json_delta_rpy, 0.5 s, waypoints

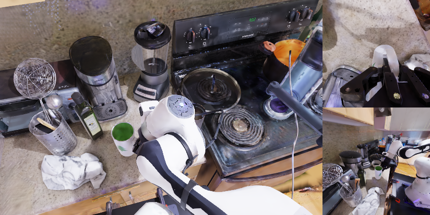R 351 -86 130, 28 32 -91, -74 67 1, 17. Camera -12 -60 832, 57 -18 -80, -31 -95 0

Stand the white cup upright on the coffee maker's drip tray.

{"arm": {"position": {"x": 101.1, "y": 14.3, "z": 9.3}, "rotation": {"roll": -0.2, "pitch": -0.1, "yaw": -16.8}, "grip": 0.00}}
